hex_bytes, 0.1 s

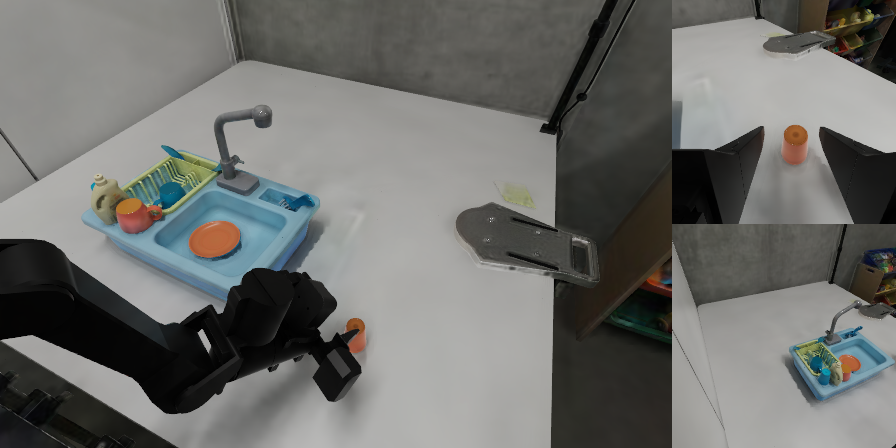R 14 484 277, 69 49 53, 59 3 -81, 52. Camera 576, 1 71 71, 100 -1 0

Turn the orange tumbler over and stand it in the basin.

8028167FE7F38127F361A
